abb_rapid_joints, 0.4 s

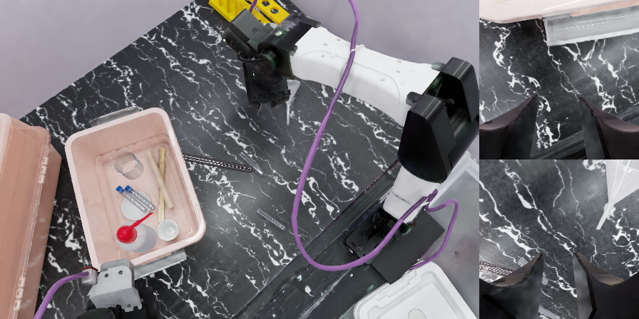R joints 7 107 87 -56 12 38, 378 -269 105, 25 -18 -95, -52 -85 2, 32. L joints -30 57 45 -44 0 -1, 206 188 133, 49 -27 -83, -49 -87 0, 45. Camera 152 6 776, 23 -20 -95, -66 -76 1
T_ROB_R: MoveAbsJ [7.2,106.9,86.7,-56.1,11.6,37.6], vmax, fine, tool0;
T_ROB_R: g_MoveTo 31.5;
T_ROB_L: MoveAbsJ [-29.5,57.0,45.2,-44.1,-0.1,-0.5], vmax, fine, tool0;
T_ROB_L: g_MoveTo 45.4;

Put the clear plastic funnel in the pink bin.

T_ROB_R: MoveAbsJ [1.2,100.1,75.1,-46.7,15.0,37.7], vmax, fine, tool0;
T_ROB_R: g_MoveTo 30.5;
T_ROB_L: g_MoveTo 45.8;
